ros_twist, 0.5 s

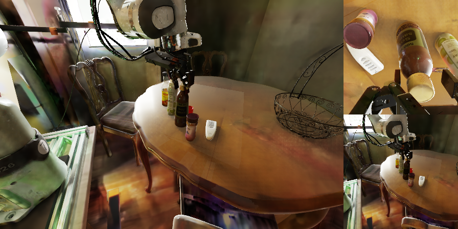R 495 169 190, 22 8 -97, -32 95 0, 62. Camera 257 -315 414, 31 78 -55, 93 -36 1

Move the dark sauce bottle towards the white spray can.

twist: {linear: {x: -0.039, y: -0.018, z: 0.124}, angular: {x: 0.00, y: 0.00, z: 0.00}}
gripper: {position: 0.088}
